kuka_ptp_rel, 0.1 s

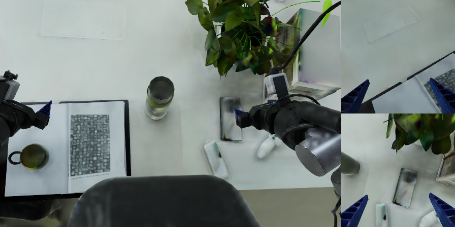R joints 3 -60 -20 -138 -63 84 -71, 342 -323 249, 54 14 -83, 23 -97 -2, 103. L joints 10 37 10 -133 43 62 101, 389 274 195, 73 -25 -64, -42 -90 -12, 103. Camera 145 -4 933, 25 -13 -96, -4 -99 12

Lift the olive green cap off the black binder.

L: PTP_REL {A1 2.82, A2 2.97, A3 1.43, A4 0.04, A5 4.55, A6 0.63, A7 3.29}
